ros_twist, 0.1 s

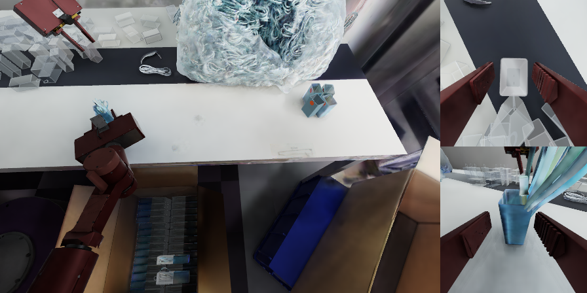R 567 -29 703, 14 94 -31, 99 -15 1, 54. L 678 301 730, 18 -46 -87, -93 -37 0, 48. Camera 622 -505 1169, 28 30 -91, 73 -68 0

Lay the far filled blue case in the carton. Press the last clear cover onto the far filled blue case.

right_twist: {linear: {x: -0.006, y: 0.017, z: 0.005}, angular: {x: 0.00, y: 0.00, z: 0.00}}
right_gripper: {position: 0.055}
left_twist: {linear: {x: -0.004, y: 0.006, z: -0.022}, angular: {x: 0.00, y: 0.00, z: 0.00}}
left_gripper: {position: 0.047}
